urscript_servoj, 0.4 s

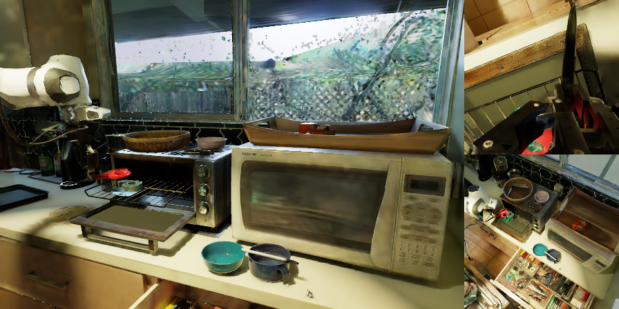R joints 5 0 15 -111 -4 117 36, 554 188 215, 9 -2 -100, 26 96 1, 17. Camera 25 -605 436, 86 48 -19, 48 -88 -1
servoj([0.0799, -0.0043, 0.2669, -1.9443, -0.0656, 2.0487, 0.6339])
rq_move(205)

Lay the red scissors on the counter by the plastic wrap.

servoj([0.1385, 0.0837, 0.3188, -1.8346, -0.0983, 2.0119, 0.6151])
rq_move(255)
